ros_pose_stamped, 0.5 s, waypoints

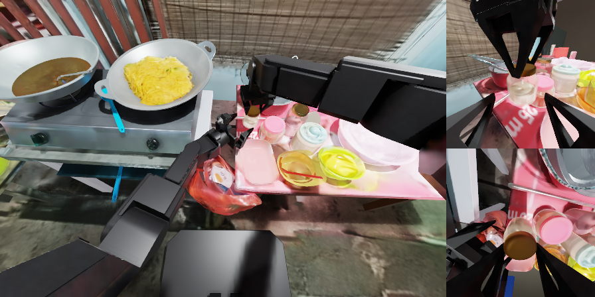R 643 -87 40, 0 0 -100, 18 -98 0, 50. L 622 -52 -5, 65 -76 0, -76 -65 0, 85. Base. Camera 218 27 491, 51 -1 -86, 0 -100 1
right_pose: {position: {x: 0.6427, y: -0.0870, z: 0.0403}, orientation: {x: 0.996, y: 0.090, z: 0.001, w: 0.001}}
right_gripper: {position: 0.0504}
left_pose: {position: {x: 0.6224, y: -0.0524, z: -0.0046}, orientation: {x: 0.644, y: -0.296, z: 0.641, w: 0.294}}
left_gripper: {position: 0.0851}
base: {forward: 0.0000, left: 0.0000, turn_left: 0.000}

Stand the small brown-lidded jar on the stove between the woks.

right_pose: {position: {x: 0.6432, y: -0.0865, z: 0.0412}, orientation: {x: 0.996, y: 0.091, z: 0.001, w: 0.003}}
right_gripper: {position: 0.0290}
left_pose: {position: {x: 0.6404, y: -0.0741, z: -0.0036}, orientation: {x: 0.644, y: -0.295, z: 0.640, w: 0.296}}
left_gripper: {position: 0.0826}
base: {forward: -0.0001, left: 0.0000, turn_left: 0.000}
